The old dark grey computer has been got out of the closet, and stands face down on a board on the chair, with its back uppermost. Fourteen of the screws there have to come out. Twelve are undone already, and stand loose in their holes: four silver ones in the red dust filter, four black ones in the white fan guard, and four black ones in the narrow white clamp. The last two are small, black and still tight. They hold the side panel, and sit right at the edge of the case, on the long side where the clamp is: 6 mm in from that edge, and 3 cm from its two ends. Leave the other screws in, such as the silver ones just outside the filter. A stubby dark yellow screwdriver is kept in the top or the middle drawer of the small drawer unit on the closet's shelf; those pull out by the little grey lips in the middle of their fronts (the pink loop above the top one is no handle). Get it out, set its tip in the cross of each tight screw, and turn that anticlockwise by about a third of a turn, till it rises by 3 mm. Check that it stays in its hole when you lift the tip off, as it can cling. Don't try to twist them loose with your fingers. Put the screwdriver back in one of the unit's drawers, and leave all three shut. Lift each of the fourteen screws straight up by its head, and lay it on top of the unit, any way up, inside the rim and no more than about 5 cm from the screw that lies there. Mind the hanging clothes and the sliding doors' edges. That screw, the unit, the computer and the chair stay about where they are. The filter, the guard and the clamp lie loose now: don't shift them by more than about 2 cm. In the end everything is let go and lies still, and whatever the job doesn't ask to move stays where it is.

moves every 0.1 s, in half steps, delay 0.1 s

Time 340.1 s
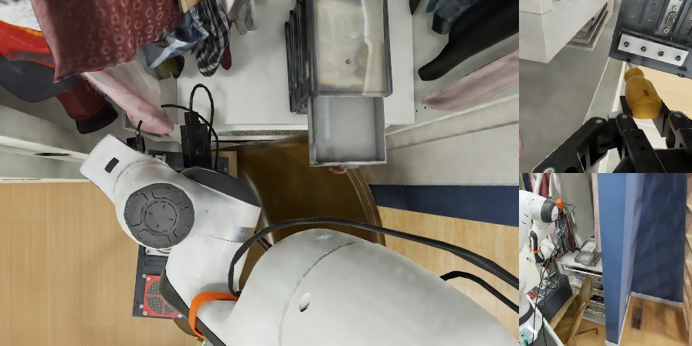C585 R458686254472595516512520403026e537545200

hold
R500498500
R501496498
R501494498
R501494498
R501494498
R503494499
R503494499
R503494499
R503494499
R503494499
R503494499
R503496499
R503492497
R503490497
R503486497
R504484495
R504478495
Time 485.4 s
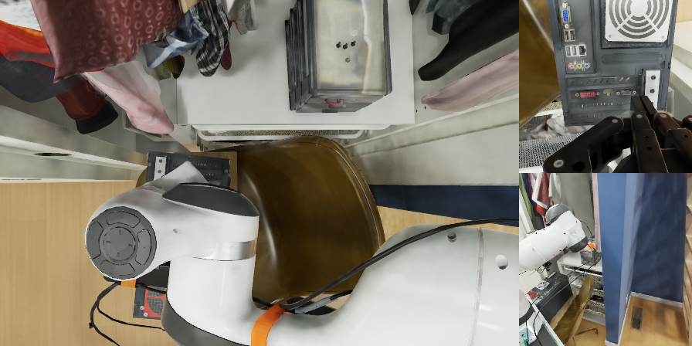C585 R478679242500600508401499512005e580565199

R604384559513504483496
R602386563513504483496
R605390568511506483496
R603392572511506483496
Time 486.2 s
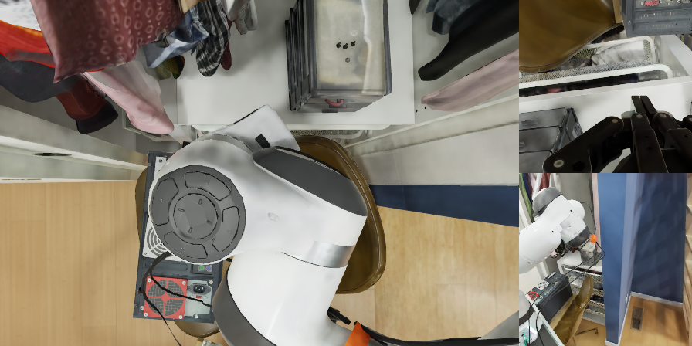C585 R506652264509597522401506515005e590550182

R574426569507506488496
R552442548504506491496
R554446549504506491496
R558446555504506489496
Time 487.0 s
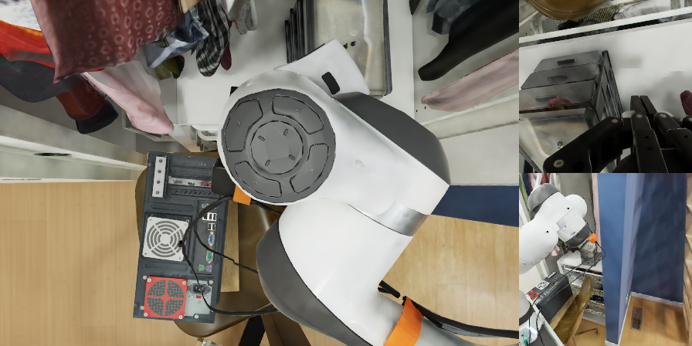C585 R521642280513595529402509518005e592548178

R576462570507506488496
R565468559506506490496
R565478559506506490496
R560486555505506491496
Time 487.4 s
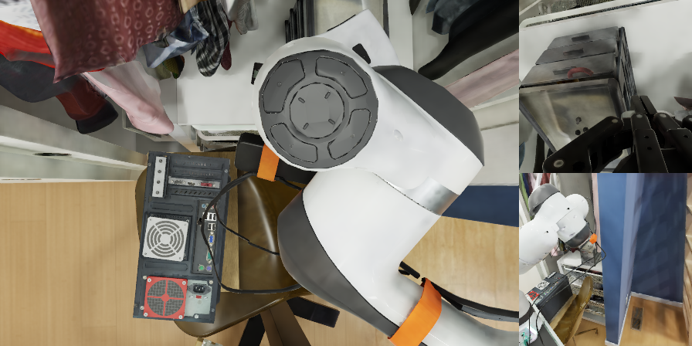C585 R529639288516594531402510519005e592548178

R556492556505506491496
R548494553505504493496
R537492549506502496496
R526494544
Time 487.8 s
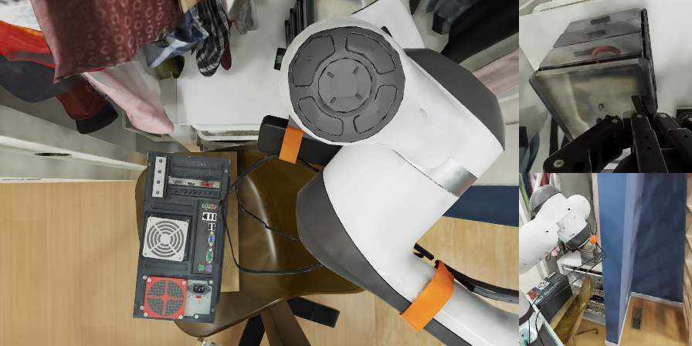C585 R536640293520593532403514521005e593549178

R522496538
R517498534
R515500534
R513500533
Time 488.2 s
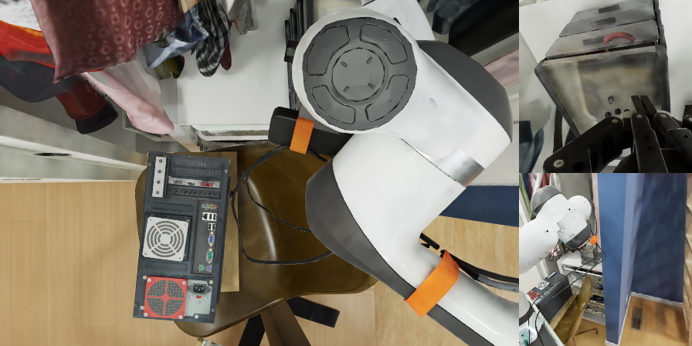C585 R539641295521592533403514521005e593550179

R513502533
R512500530
R509498527
R506494524
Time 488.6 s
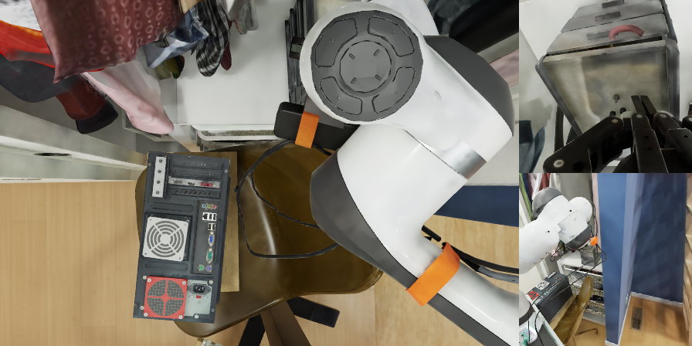C585 R541642297521592533403514521005e593551180

R502492522
R501492520
R500494517
R500496511
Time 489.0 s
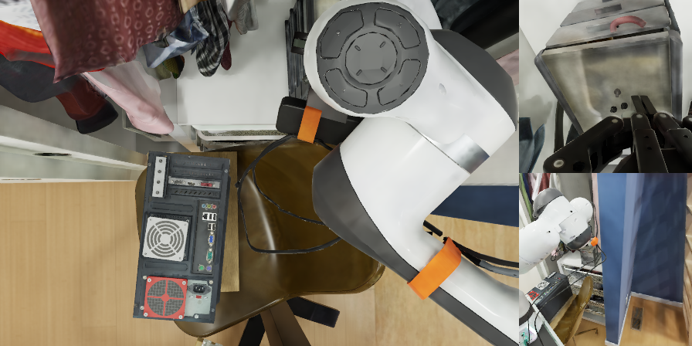C585 R541642299521592534403514522005e593551180

R500500504
hold
hold
hold
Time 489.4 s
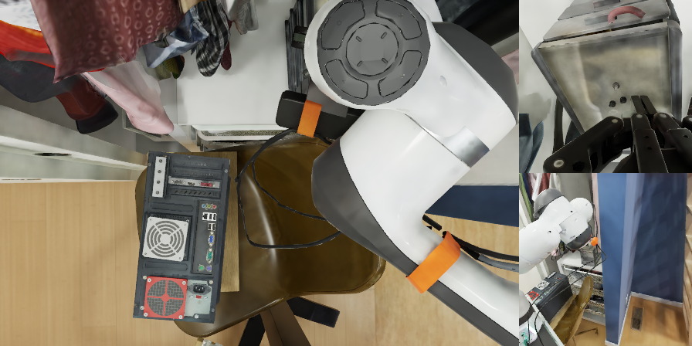C585 R541642300520592534403513522005e592552181

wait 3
R501500498500500500514
R501500498500500500509
R501500498500500500507
hold
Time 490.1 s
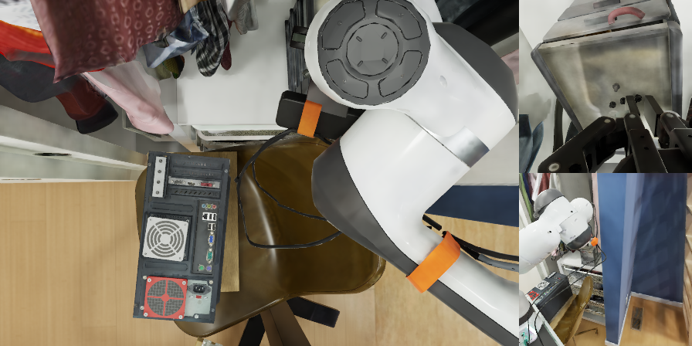C585 R541642300520592534403513522013e592552181

hold
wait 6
R479486483500494500500
R455474468499488502500
R447468460499486502500
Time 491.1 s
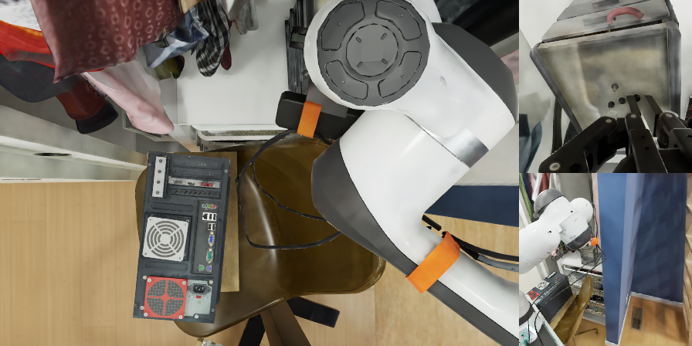C585 R539641299519592535403513520013e592551181

R435474445501480503500
R433486434501474503500
R434496427501470503500
R437510424502468501500
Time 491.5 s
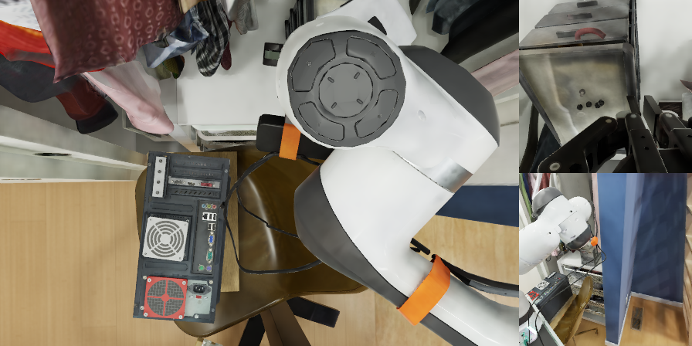C585 R528639292512592537401510508013e594550179

R438518427504466500500
R440522432504466500500
R440528434506466500500
R440532438506466500500
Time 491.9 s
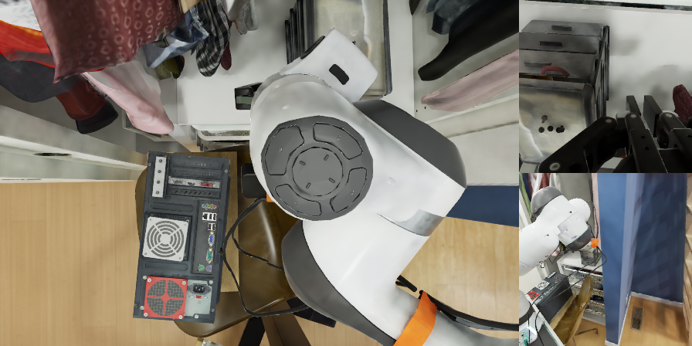C585 R518644282505592539401510490013e595550176

R441538443507466503500
R439544447505464504500
R440550451505464504500
R439550453506464507500
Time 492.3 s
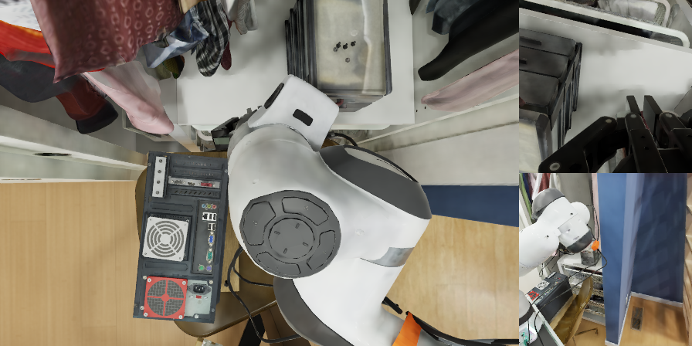C585 R509651273498591540404509473013e597552176

R435552458506464507500
R430554458506464507500
R429554462504466506500
R426556465505466504500
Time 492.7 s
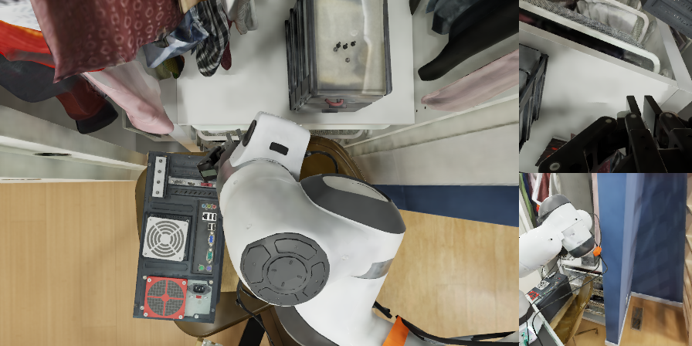C585 R501661265488591540410508457013e598557178

R424556469507464505500
R423556472507464505500
R424558475506464507500
R422560479506464507500
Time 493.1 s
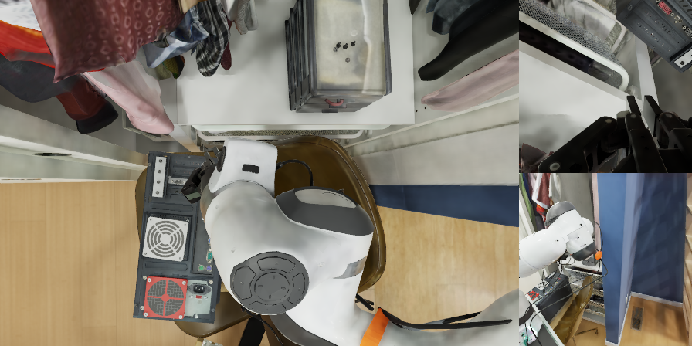C585 R492670258480590539419507441013e598564183

R422560485506466507500
R419560494506466507500
R414562501506464507500
R412562505506464507500
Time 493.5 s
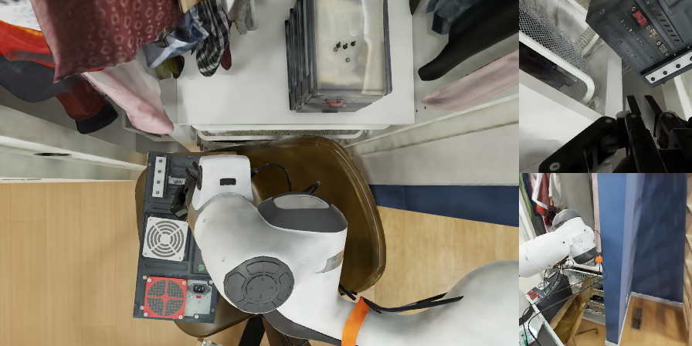C585 R483680254471589535431506428013e596572189

R408562510506464507500
R406562515506466507500
R406562517506466507500
R407558524506474507500
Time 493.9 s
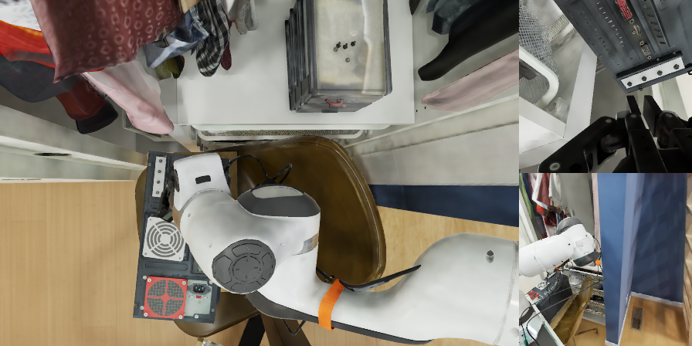C585 R472690253464588530445506417013e590581196

R414550529505482504500
R425540529505488504500
R434532528505492504500
R446526522503496503500
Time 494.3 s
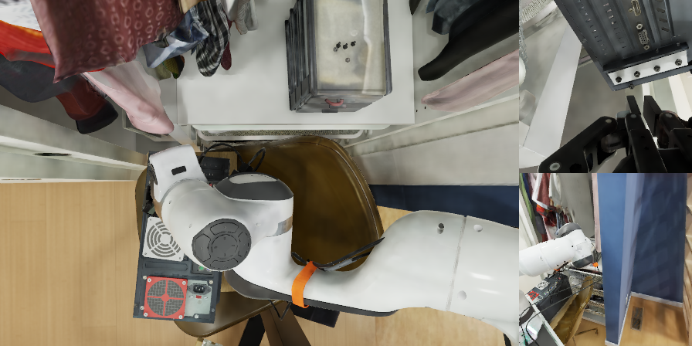C585 R463696255461587528452506413013e584588201

R461524519e461520524
R472524517e467512519
R479524516
R482520514
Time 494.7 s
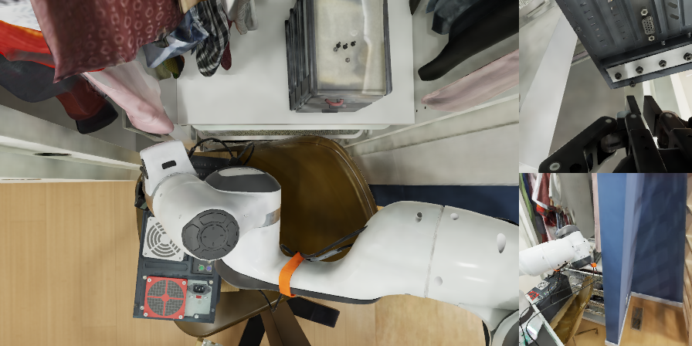C585 R460700257460587528453506412013e581591204

R483518511
R482520508
R481520504e473504515
R480516503e473502513
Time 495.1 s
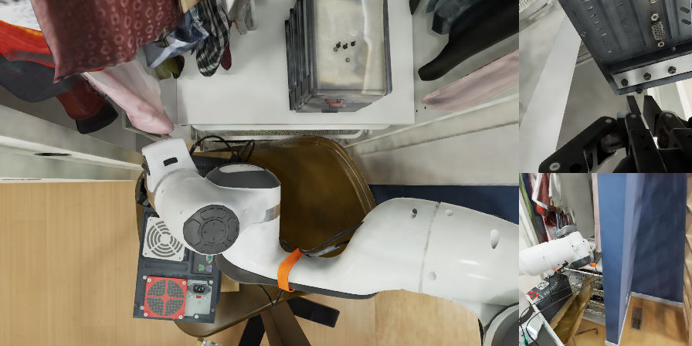C585 R460702258460587528453506412013e580592204

R480510503
R479504505
R481500504
R482500502
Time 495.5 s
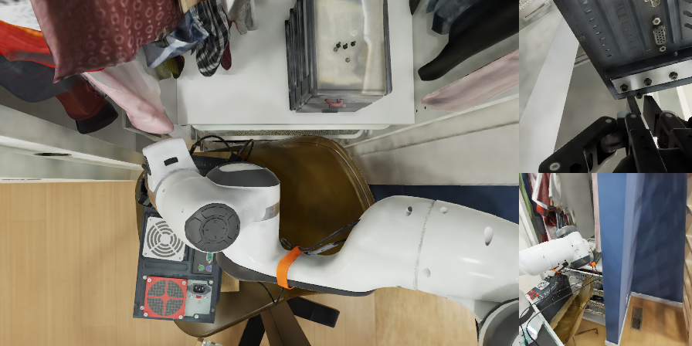C585 R459703258459587528453506412013e578592205

R487502501
R491502501
hold
hold
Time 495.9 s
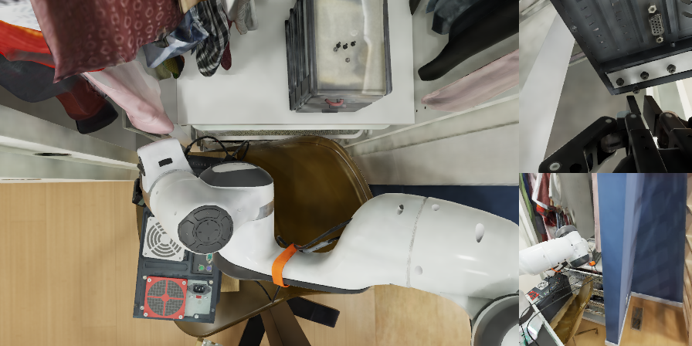C585 R457704258459587529452507412013e577592206

R504500501
R504498500
R504498500
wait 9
R500500496
R500500496
R500500496
R500500496
hold
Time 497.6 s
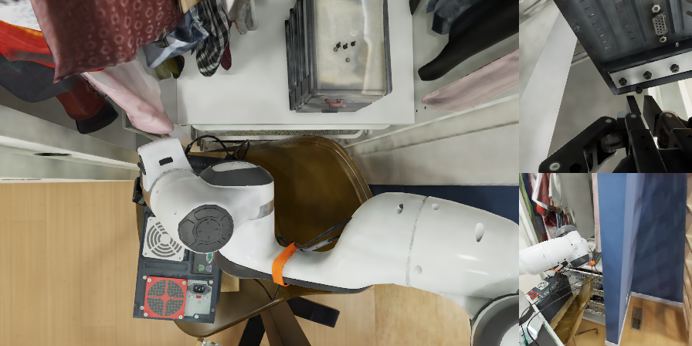C585 R458704259459587529452507412013e576592206

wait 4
R502502501
R504504500
R504506500
R503506499
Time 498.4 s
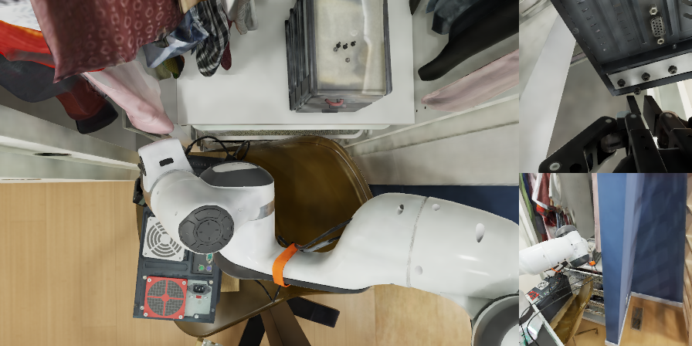C585 R458704258459587529452507412013e577592206

R500506500
R500506500e490494505
R497508501e487494506
R497508501
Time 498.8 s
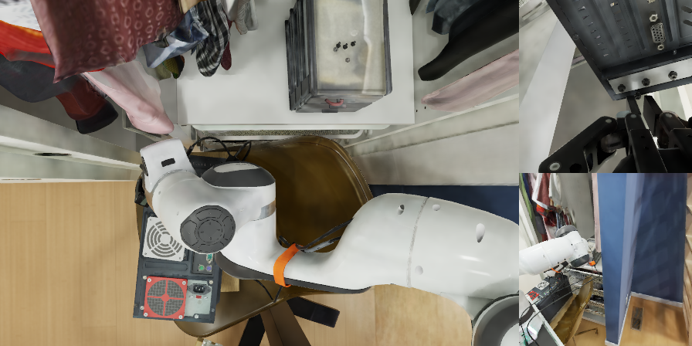C585 R459705258459587528452506412013e577592206

R494508504
R492508505
R490506505
R492506505
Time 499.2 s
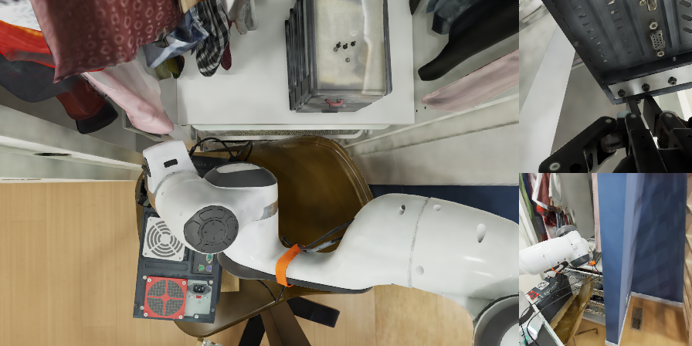C585 R459705257459587528453506412013e577592206

R492506505
R492506505
R492506505
R491506507
R493506508
R495502509
R498500506
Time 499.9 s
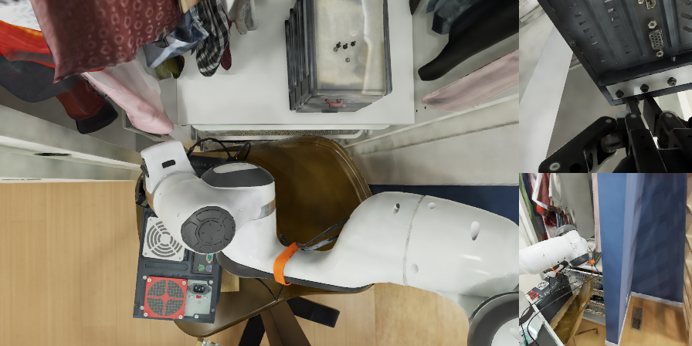C585 R458706258459587529453507412013e575592207

hold
hold
hold
hold
R501500498500500500487
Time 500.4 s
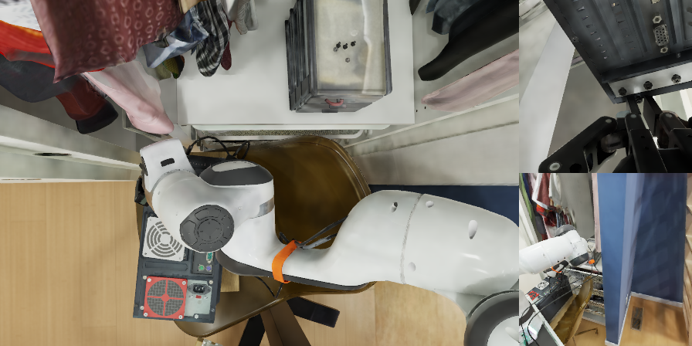C585 R458706258459587529452507412013e575592207

R501500498500500500487
R501500498500500500490
R501500498500500500495
R501500498500500500495
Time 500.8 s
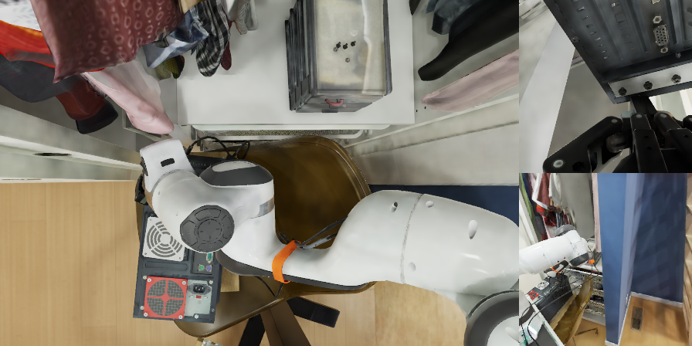C585 R458706258459587529452507412005e575592207

R501500498500500500495
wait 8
R503498499
R503496499
R503494499
R502492501
R502490501
R502486501
R500484500
R500482500
R500478500
R500474500e497472501
R500464500e498462499
R499454502
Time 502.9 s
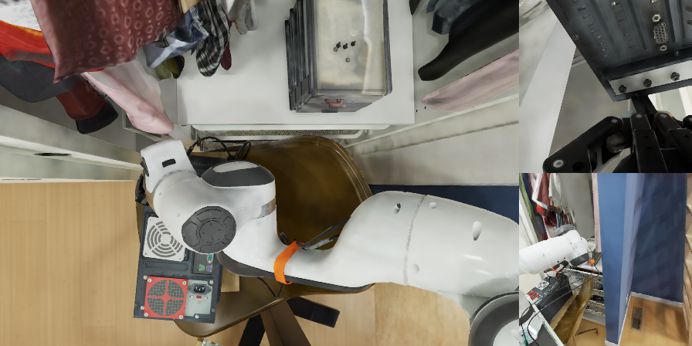C585 R459705258459586529452507412005e576590206

R531436491498508499495
R564424479496516499495
R597410477495530496495
R619400479494540493495
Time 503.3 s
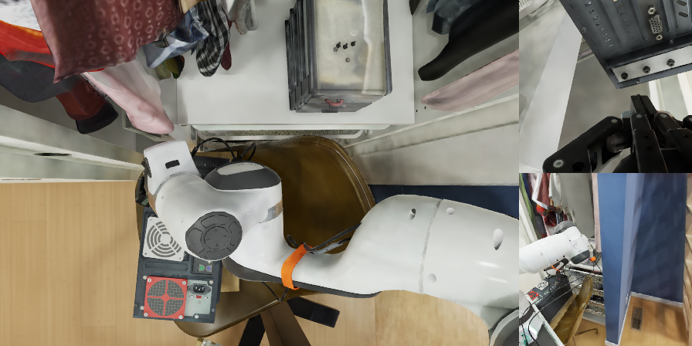C585 R463697258459586531447506415005e580583203

R628392491495546490495
R625388499496548488495
R620386512494548487495
R614386520495548485495
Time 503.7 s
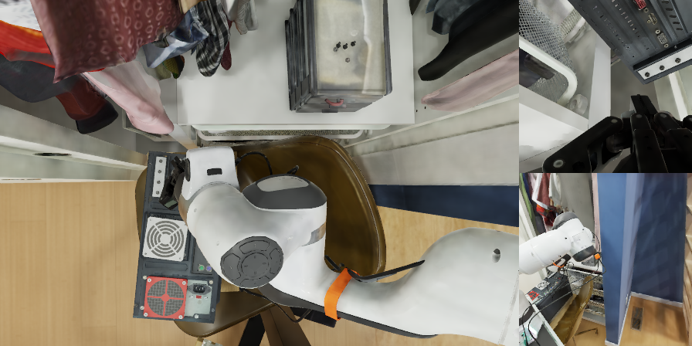C585 R481682258468587537429503430005e591570193

R612388532495550485495
R609388540495550485495e500384427
R608390548495550485495e493396429
R606390554494550487495
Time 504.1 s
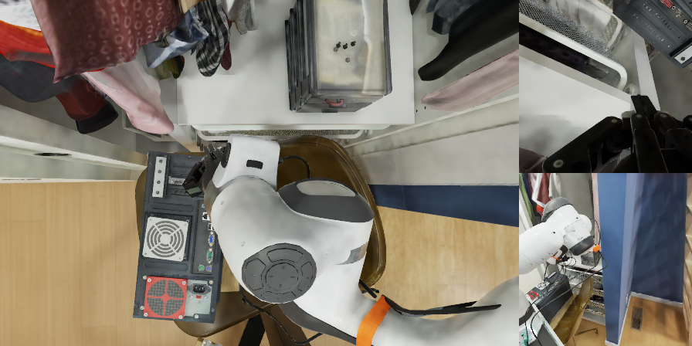C585 R497667264481589541414505450005e594556182

R606394560496550488495
R603394565495550490495
R602398574497550490495
R603398584497552490495
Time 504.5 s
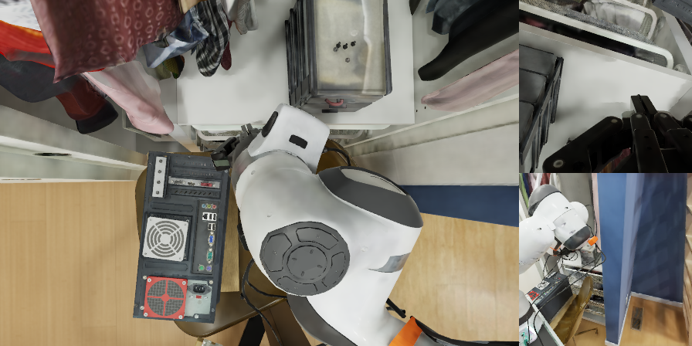C585 R512655272495591541404507473005e594547174

R594408585497546490495
R582416581498542493495
R574424576498538495495
R573436573498536495495
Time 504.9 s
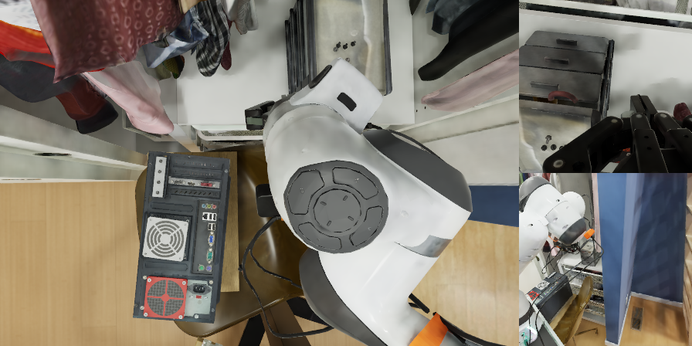C585 R526645282507592540401510494005e592542172

R575444574498536495495
R573448573497534497495
R575464572497532497495
R569476565497528497495
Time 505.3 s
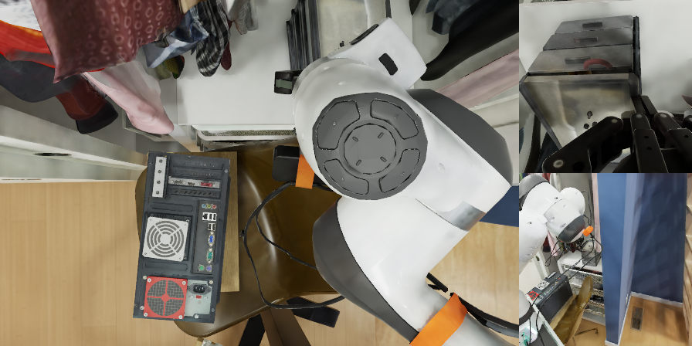C585 R537640290515592537401512510005e590542173

R559486557497522497495
R546490548494518498495
R532490538494514500495
R525494531496510500495
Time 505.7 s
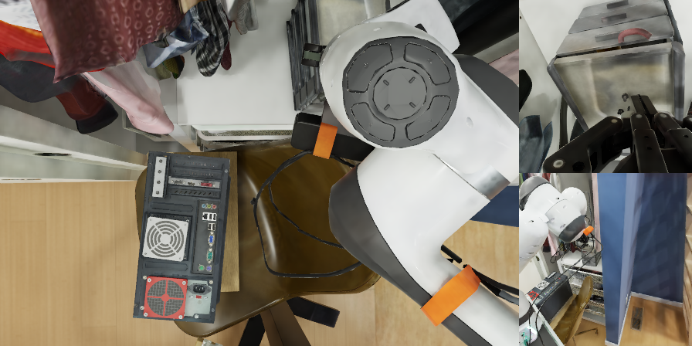C585 R545640296520591536403514519005e590542175

R520496527495508502495
R517502522495506502495
R516502521495504502495
R514504520
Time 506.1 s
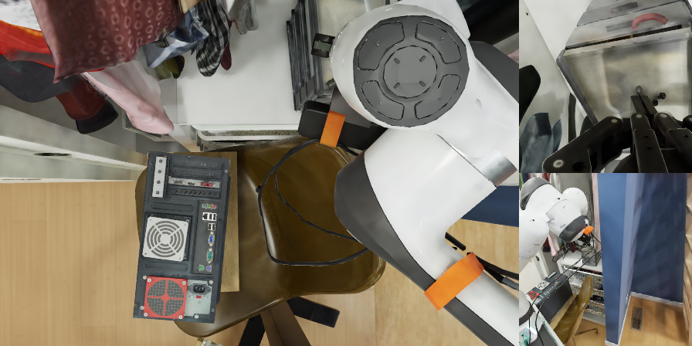C585 R548641298522591535404515522005e589543176

R511504521
R509504521
R505502519
R502500518
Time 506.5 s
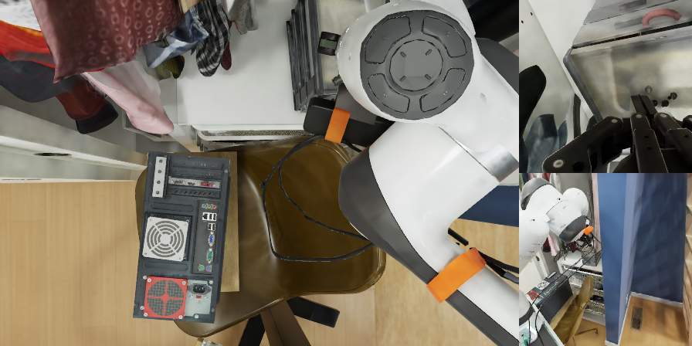C585 R550642298523591535404515523005e589543177

R498500516
R496498516
R497500514
R497500507
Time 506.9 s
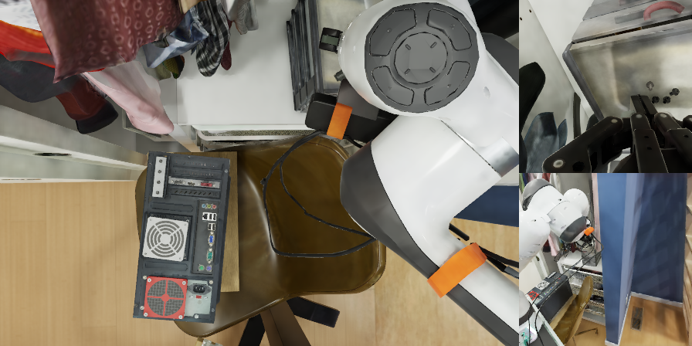C585 R550641300522591535404514523005e589544177

hold
hold
hold
hold
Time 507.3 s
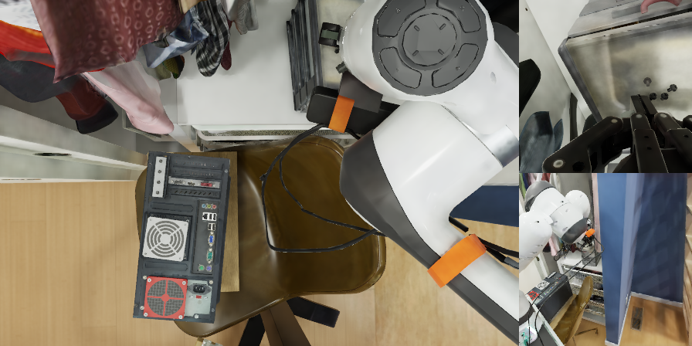C585 R550642301520592533403513522005e589545178

hold
hold
R501500498500500500514
R501500498500500500508
R501498498500500500507
